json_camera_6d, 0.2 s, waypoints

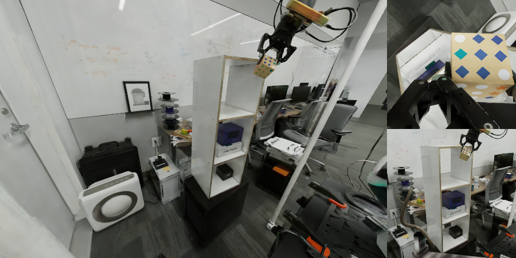R 306 -268 518, -39 86 31, -91 -41 -2, 58. Camera 215, 3 -91 -40
{"arm": {"position": [0.306, -0.268, 0.518], "rotation": [-0.113, 0.293, -0.949, -0.912, -0.410, -0.018], "gripper": 0.058}}

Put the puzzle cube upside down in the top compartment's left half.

{"arm": {"position": [0.292, -0.238, 0.534], "rotation": [0.055, 0.512, -0.857, -0.926, -0.296, -0.236], "gripper": 0.039}}
